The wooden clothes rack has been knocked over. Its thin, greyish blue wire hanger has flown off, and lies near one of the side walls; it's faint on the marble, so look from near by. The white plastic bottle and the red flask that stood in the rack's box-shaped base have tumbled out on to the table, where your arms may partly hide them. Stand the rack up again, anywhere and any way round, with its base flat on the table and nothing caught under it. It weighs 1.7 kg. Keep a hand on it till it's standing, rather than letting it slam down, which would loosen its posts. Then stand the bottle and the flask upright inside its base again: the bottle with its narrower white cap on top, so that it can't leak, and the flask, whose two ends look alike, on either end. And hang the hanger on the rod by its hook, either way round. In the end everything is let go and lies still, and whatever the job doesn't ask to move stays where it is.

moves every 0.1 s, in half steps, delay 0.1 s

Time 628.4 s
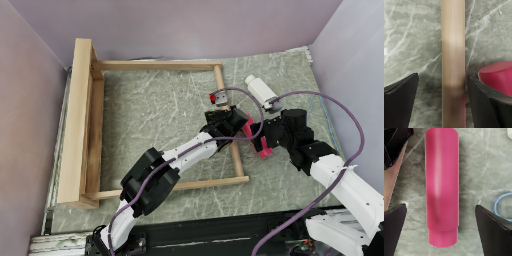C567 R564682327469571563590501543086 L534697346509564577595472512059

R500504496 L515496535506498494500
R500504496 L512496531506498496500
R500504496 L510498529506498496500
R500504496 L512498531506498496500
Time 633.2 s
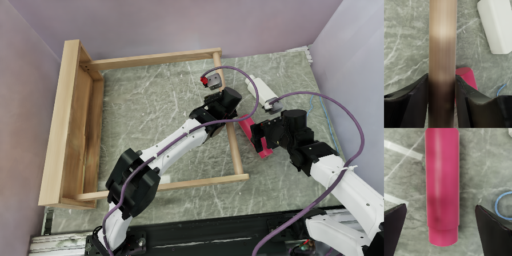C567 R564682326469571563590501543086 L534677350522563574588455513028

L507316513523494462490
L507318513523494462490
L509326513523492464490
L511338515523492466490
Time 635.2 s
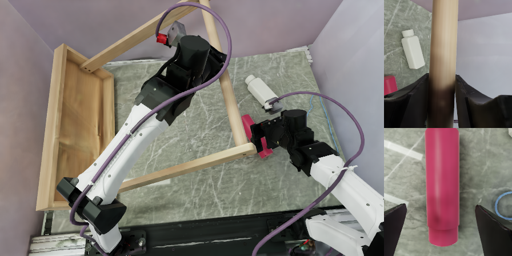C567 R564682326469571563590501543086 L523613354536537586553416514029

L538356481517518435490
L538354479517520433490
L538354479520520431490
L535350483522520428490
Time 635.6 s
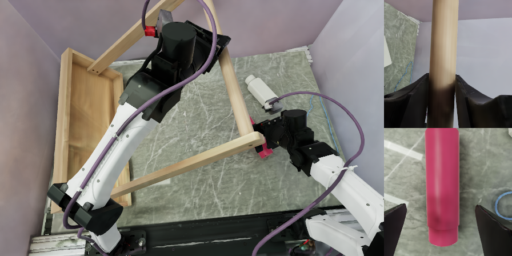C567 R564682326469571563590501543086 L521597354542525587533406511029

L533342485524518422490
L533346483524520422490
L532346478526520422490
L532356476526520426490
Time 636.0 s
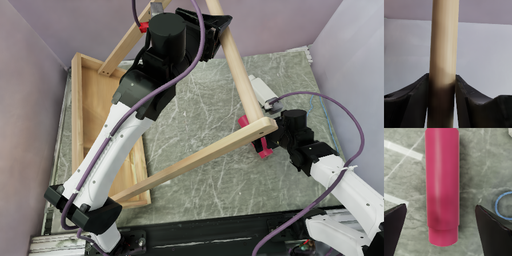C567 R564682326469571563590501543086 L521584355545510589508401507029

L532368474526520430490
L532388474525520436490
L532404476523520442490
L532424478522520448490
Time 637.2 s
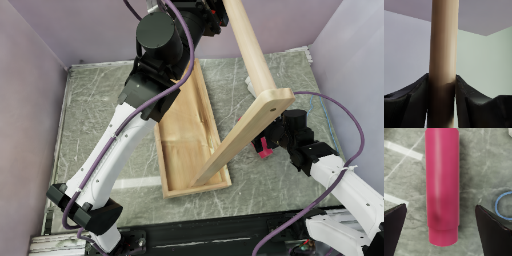C567 R564682326469571563590501543086 L520559354542474587454411495028

L537500489514512499490
L533500489514510499490
L531500490514510501490
L529498492514508501490
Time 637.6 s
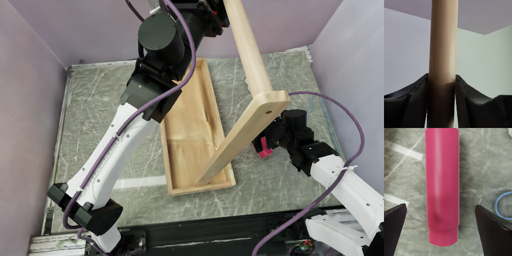C567 R564682326469571563590501543086 L521559353542472586453412495028

L525498492510508501490
L519498493508506503490
L508500495506502502490
hold
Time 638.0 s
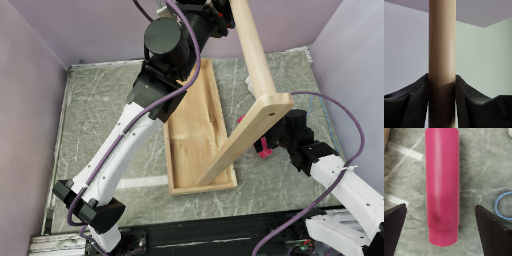C567 R564682326469571563590501543086 L524559353545468583451413493028

hold
L496500502
L496500502
L496500502
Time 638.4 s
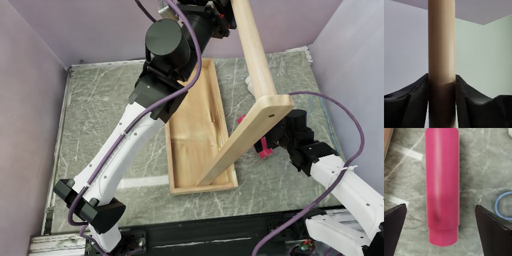C567 R564682326469571563590501543086 L525559352546467583451413493028

L496500502
L496500502
L496500502
hold
L496500502
R495530508 L474504498
R491558515500498500500 L452510496500498504490
R491568517 L444512494
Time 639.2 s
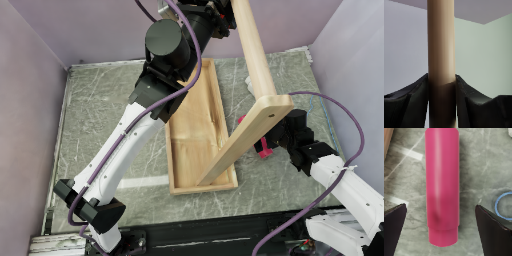C567 R564683327469571563590501543086 L524559352546466582452413491028

R491580515 L430516492496500506490
R491564517 L432520493495500508490
R488544519506498500500 L442520495494500506490
R489540517506498500500 L448520496494500506490
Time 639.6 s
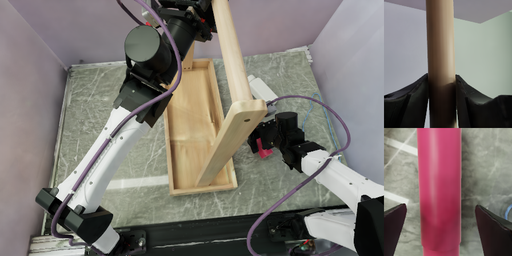C567 R563694329470573561590502543086 L515560351546465582452413490029

R489538513506498500500 L458518499494500504490
R489536509 L460518501494498504490
R492530501 L462518501494498504490
R494518500 L464518501492498503490
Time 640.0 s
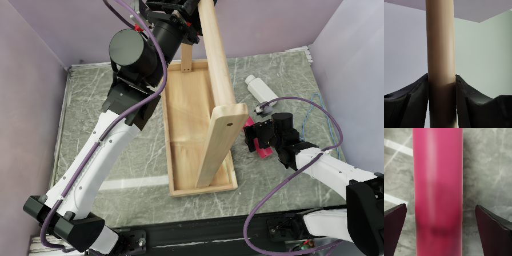C567 R562698331469572562590501543086 L510560349547465581453413490029

R496510498 L466518503492496503490
R498512494 L466518503492496503490
R501514492 L465520505492496503490
R501516490 L463520505492496503490
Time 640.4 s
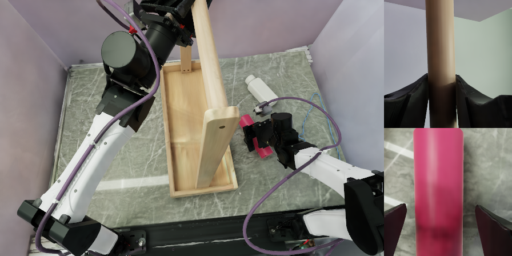C567 R562698332468571563590501544086 L508561349548465580453412490029

R501514492 L467518507492496501490
R500510494 L473518508490496501490
R500504500 L477516510490494501490
L479516510490494501490
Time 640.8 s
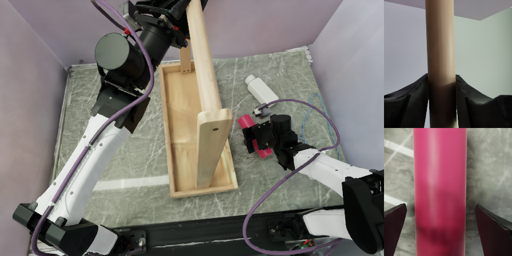C567 R562700331469571563590501544086 L506561348549465580454412490029

L481516511490494501490
L479516510490494501490
L481516511490494501490
L485514511490494499490
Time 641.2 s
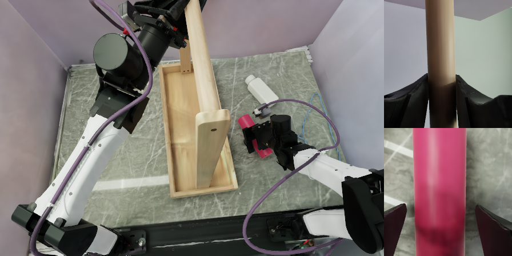C567 R562700331469571563590501544086 L505562348549466580454412490029

L489514511490496499490
L491514511492496499490
L493514511492496499490
L493512511492496499490
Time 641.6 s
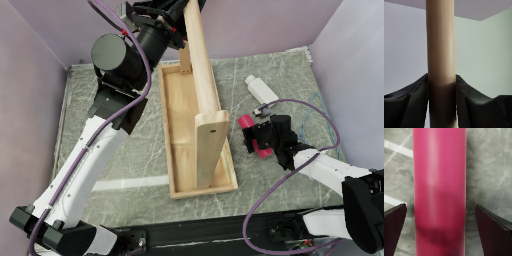C567 R562700331469571563590501544086 L505562347549466580455411490028

L495512512492498499490
L495512512492498499490
L497512512494498500490
L497512512494498500490
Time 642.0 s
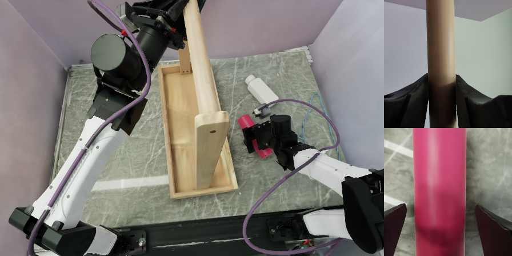C567 R562700331469571563590501544086 L504562347549467581455411491028

L497512510494498500490
L497512510494498500490
L497512510494498500490
L497512510494498500490
L497512510494498500490
L497512510494498500490
L497510510
L497510510
L499512510
L499512510
L499510510
L499510508
L499510508
L499510508
L499510508
R500500500500500500460 L501510508496500500540
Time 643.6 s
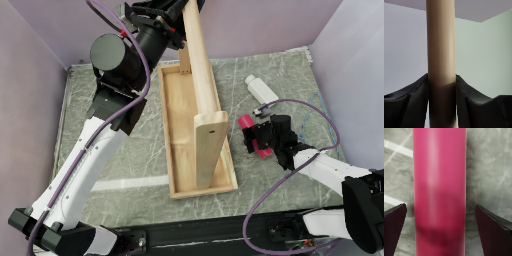C567 R562700331469571563590501544086 L504562347549467581455411491028

R500500500500500500460 L499510508496500500540
R500500500500500500460 L501510508496500500540
R500500500500500500460 L515492491506506498523
R500500500500500500460 L526484480510510499519
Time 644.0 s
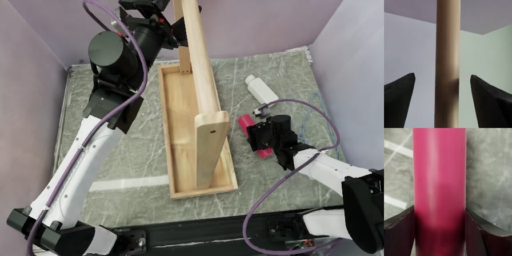C567 R562700331469571563590501544053 L501565351544473585455411495071

R500500500500500500460 L524484480512510499513
L522484482512508499500
L517486485510506499500
L511490491508504501500
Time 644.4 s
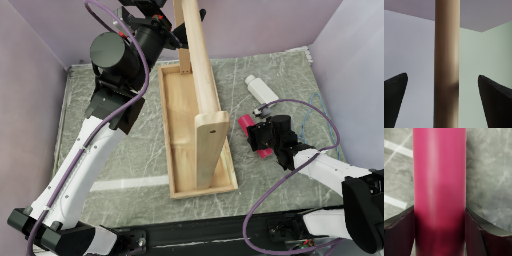C567 R562700331469571563590501544053 L502564350546471584454411494086

L504496496
R498470500 L492508497
R496440500498500502490 L480516494
R496412502 L470522494
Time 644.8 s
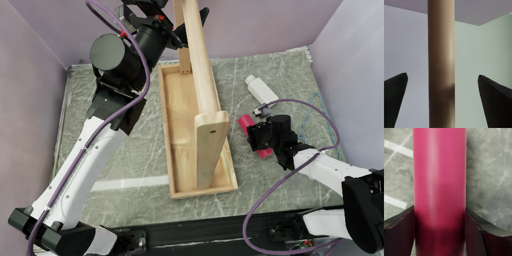C567 R562700331469572562590501544053 L503563349547468582454412492086

R494412504 L469506485
R481396509499506512490 L450486472506498498500
R470392504493510517490 L441480463508496499500
R468402499489512517490 L443484463506496498500
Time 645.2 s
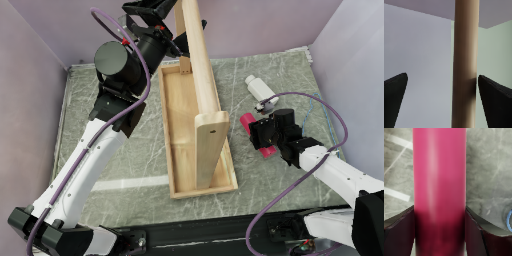C567 R562691329470576558591503542053 L502570349549472583456410496086

R462410493484514521490 L435498463506494504500
R459426487480514522490 L429512460505494508500
R461438483478516522490 L427526462503494512500
R453440482476516524490 L427534462502490522500
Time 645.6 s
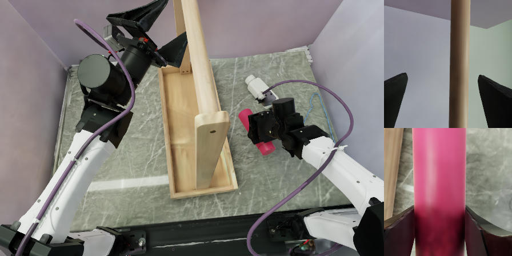C567 R558682328469580552593513535053 L493574345548473584458409495086

R447446482472518524490 L435538463502488530500
R449454484474516522490 L447538466502488530500
R443450481470518524490 L446554470497486538500
R437444479468518526490 L448570476492484544500
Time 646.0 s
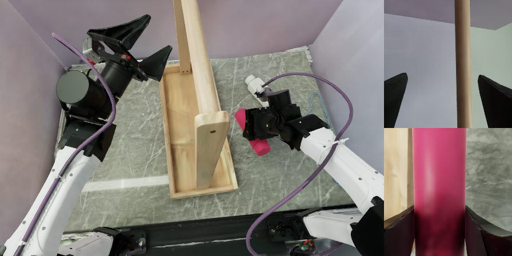C567 R552677326467584543594524524053 L484579340547477585468406492086

R445446484474516522490 L455566484489486537500
R439444481472516524490 L453570482489484539500
R436444475466518523490 L450574478487484543500
R443450479470514520490 L455568480487484537500
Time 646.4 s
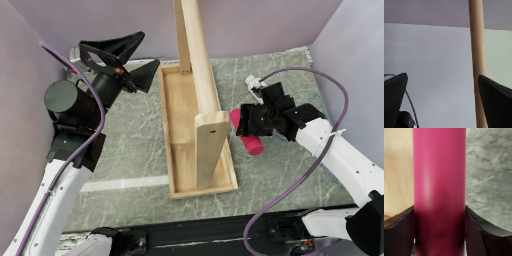C567 R545672323465587534594533512053 L478587337545486588485401492086

R437450479468514520490 L448570476487484539500
R438452473464516519490 L446574474487484541500
R446456476467514517490 L448574478487484537500
R442460475465516517490 L442576473485484539500
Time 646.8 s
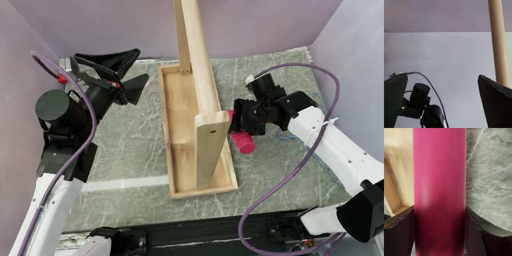C567 R537667322462590523592539500053 L472596334540496591502400495086

R442464473463516517490 L442578469485484541500
R448468474465514515490 L444572471485484537500
R444472473463514515490 L440576467485484539500
R444476471459516513490 L437578465485482541500
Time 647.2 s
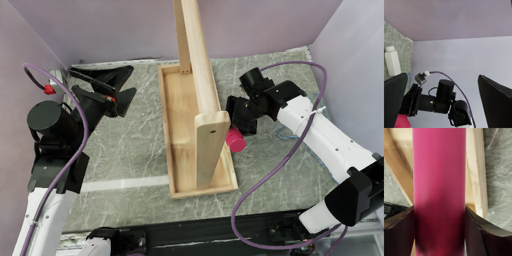C567 R530666321460591512590541486053 L465604330534506594519402499086

R448476474463514513490 L438576467485482539500
R444480473461514513490 L435578465483482539500
R444482469459514511490 L433578463483482541500
R450480472461514511490 L434574467483482537500
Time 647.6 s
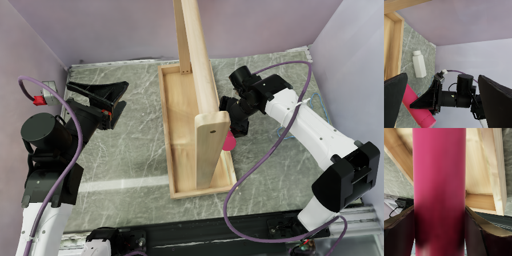C567 R524666319459591500588539473053 L458612325528514595535406503086

R446482468459514511490 L433578463483480539500
R447484462455516508490 L431580458481480541500
R451480462459514509490 L433576461481482539500
R445478457455514508490 L429576456481480539500
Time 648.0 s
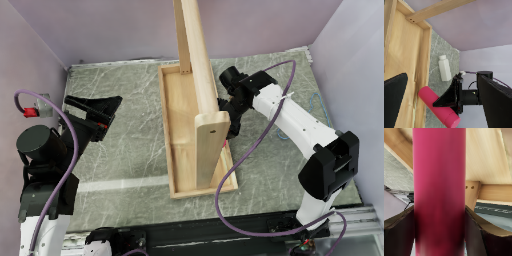C567 R517669318459590489586534461053 L450621320518522596549414510086

R446476451453514508490 L427578454481480541500
R450470454455514508490 L435574457479482536500
R446468444453514506490 L431572454479482538500
R445464435449514506490 L430572452479482540500
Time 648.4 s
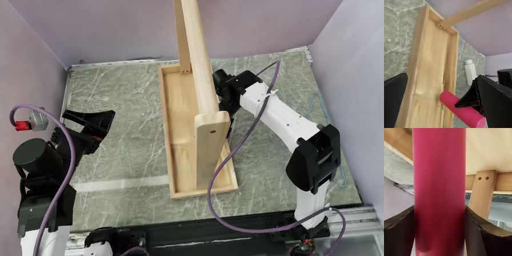C567 R510671315458588478583527451053 L442629315508528596562423517086

R451460438453512506490 L435570455479482536500
R447456430447512506490 L434572449477482538500
R448454422446514504490 L432570446477482540500
R454452428450512504490 L436564451477482536500
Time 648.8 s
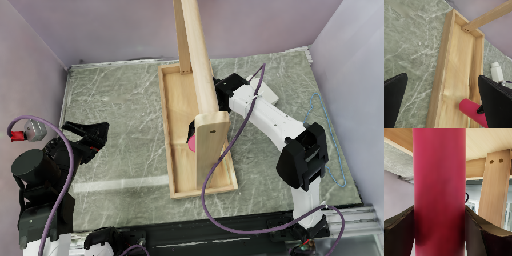C567 R503671309458584466581518444053 L434637310497533594573436525086

R458476428450512504490 L432566446477482538500
R459498431452510502490 L432566442475482540500
R468506443458510503490 L438560449477484534500
R477502456466508503490 L436560443475482536500
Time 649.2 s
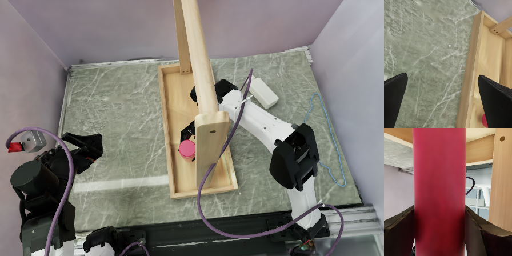C567 R497671302458578455579507439053 L426644303484537592580451534086

R484488471473506506490 L435560441475482538500
R490474479479506508490 L442556447475484532500
R493470481481506509490 L442558443473482532500
R495470482483504509490 L448550446473484532500
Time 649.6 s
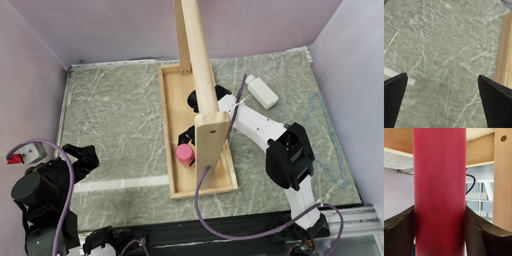C567 R496675299458577451578502437053 L418650297472538588585467541086

R496470480483504509490 L448548446476484530500
R497472482483504509490 L460540455478486522500
R499476484485502507490 L463534459478486518500
R499476488492502505490 L469532461481488517500
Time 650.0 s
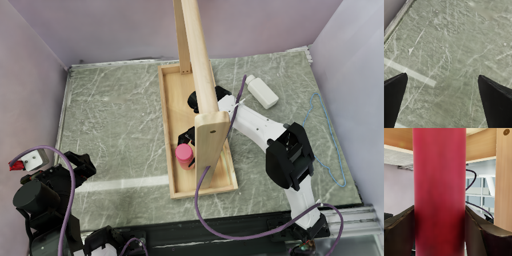C567 R495674298456573448577501436053 L412654292463539584586481547086

R501480492496500504490 L471532462481488515500
R500486494 L471532462483488513500
R504488498 L475528466483488511500
R502490498 L477528466483488509500
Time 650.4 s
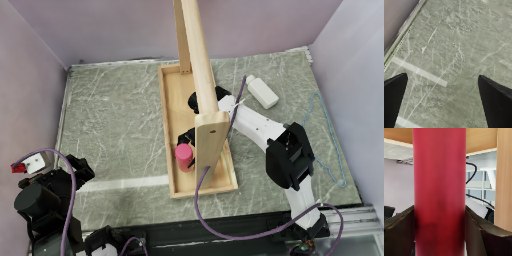C567 R494672297455571446576499435053 L409656289458540581586490550086

R502492500 L478526468485490509500
R500492500 L478526468485490509500
R500494502 L482524470485490507500
L488520477488492503500
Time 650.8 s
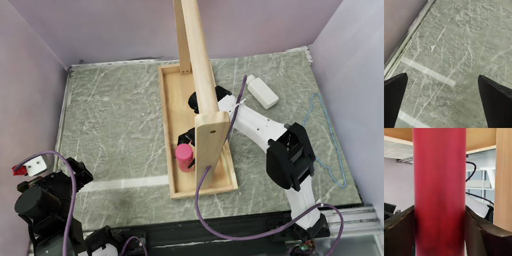C567 R495671297454570446576499435053 L407658287454540579585495552086

L490516479490492501500
L491516481490492499500
L493516481490492499500
L493516481490492499500
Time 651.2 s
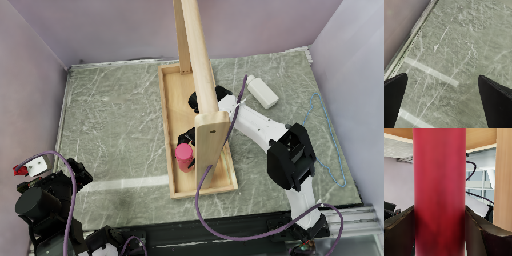C567 R495671297454571446576500435053 L406658287453540579585497552086

L493514483492492497500
L497510488494494498500
L499506492
hold
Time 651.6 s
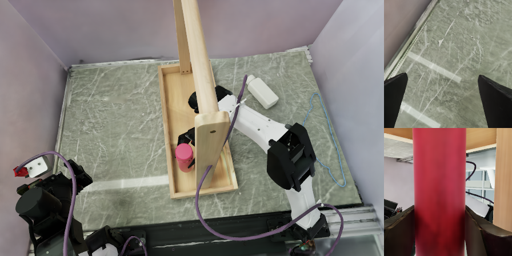C567 R495671297454571446576500435053 L406660285451543576584499555086

hold
L502496504
L502496504
L500496504
L500496504
L500496504
L500496504
L500496502
L500496502
L500496504
L500496504
L500496502
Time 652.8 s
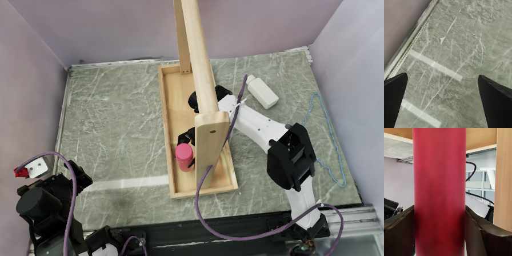C567 R495671297454571446576500435053 L405661284450544575583499556086

R500522500 L500496502
R500536498 L498496502
R500548498498500498490 L498496502
R502556496 L500496502
R502554498 L500496502
R500554498 L500496502
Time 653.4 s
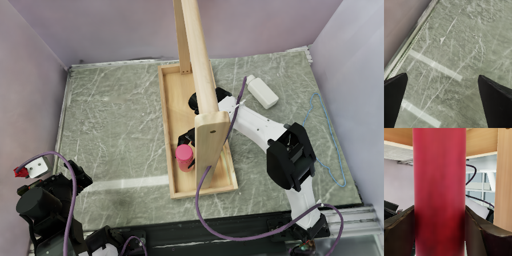C567 R495674297454571447576501436053 L405661284450544575583499556086

R502554496 L500496502
R502554496494500496490
R502556494494500496490
R502558494494500494490
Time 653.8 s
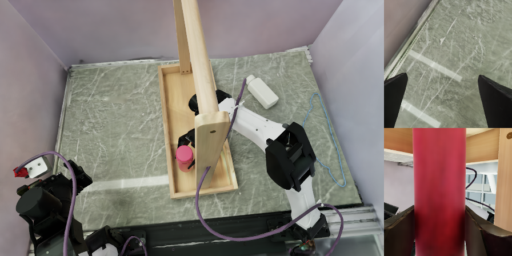C567 R494676297453571448576503436053 L405660284450544575583499556086

R502556494493500493490
R504550494493500493490
R505546492493500493490
R505540492493500493490
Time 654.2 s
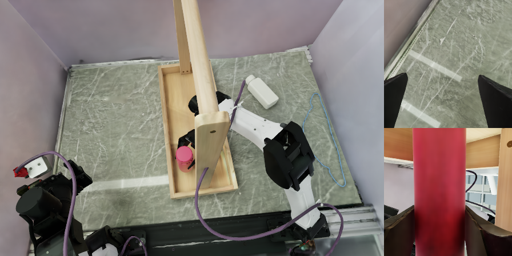C567 R494678298453571448576503436053 L405660284450544575583499556086

R505538492493500493490
R505538492493500493490
R505536492493500493490
R502524494494500496490
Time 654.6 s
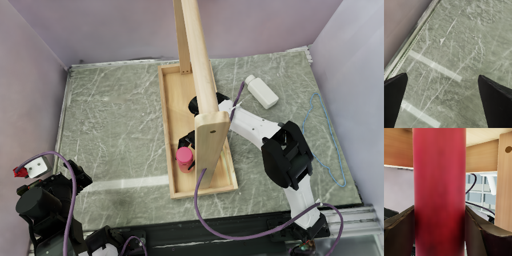C567 R494681297454571447576501435053 L405660284450544575583499556086

R502512496
R502512496
R502512496
R502510498
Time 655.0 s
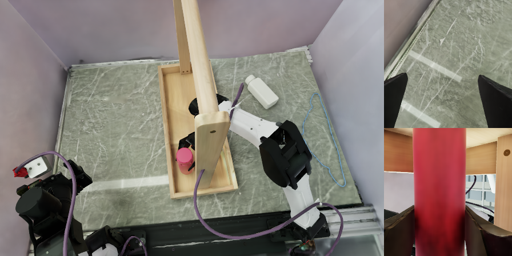C567 R494682297454570446576500435053 L405660284450544575583499556086

R502510498
R502510500
R502510500
R502510500
R502510500
R502510500
R502510500
R502508500
R502508500
R502508500
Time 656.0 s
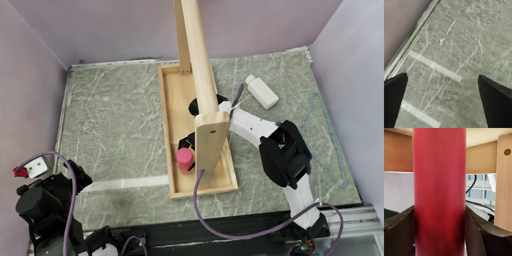C567 R494682297454570445576499435053 L405660284450544575583499556086

R502508500
R502508500
R502508500
R502508500
R502508500
R502508500502500498533
R502508500502500498533
R502508500502500498531
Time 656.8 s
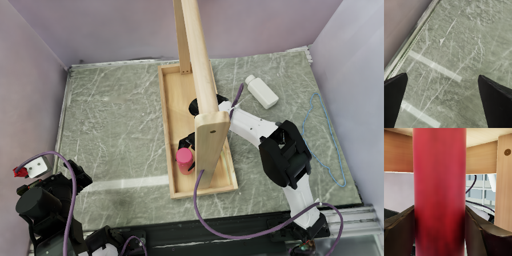C567 R495683296455570445576499435068 L405660284450544575583499556086

R498488502
R496472506503502508500
R496470506503502508500
R496470506501502508500
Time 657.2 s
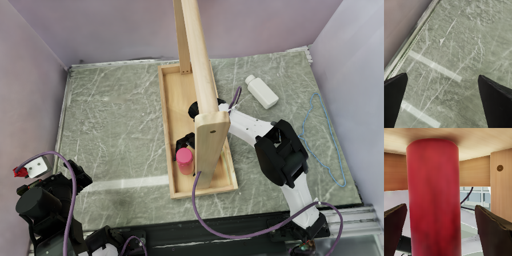C567 R495687296458572445577496436085 L405660284450544575583499556086

R505456516502502506500
R512444527502502506500
R523434538504500506500
R536430549506500506500
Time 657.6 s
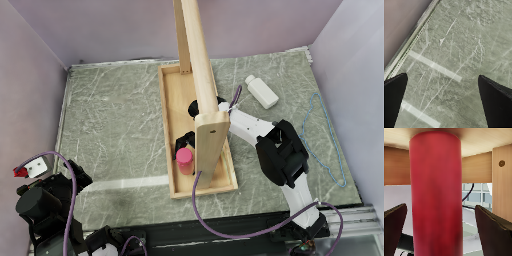C567 R495684297457572445577498436085 L405660284450544575583499556086

R556440557509498507500
R567450560513494507500
R574460558517492507500
R578474556526488506500
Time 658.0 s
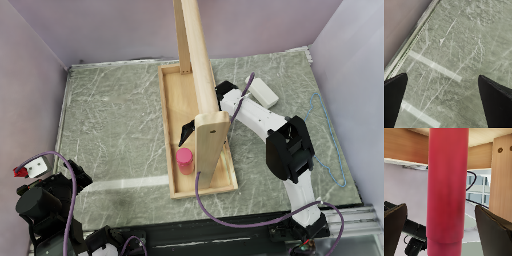C567 R501677307452572450576505435085 L405660284450544575583499556086

R582486555530486506500
R584492555534484507500
R586492557540482507500
R588496559542482507500
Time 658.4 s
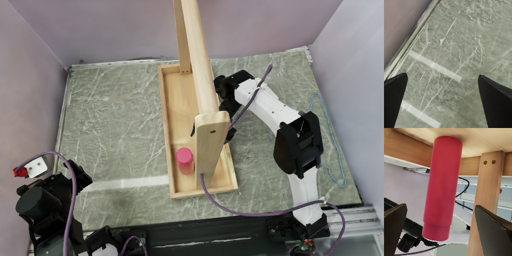C567 R512676316451576457578515439085 L405660284450544575583499556086

R582500555542482505500
R582506553544480504500
R584514553544478502500
R576518548542478501500
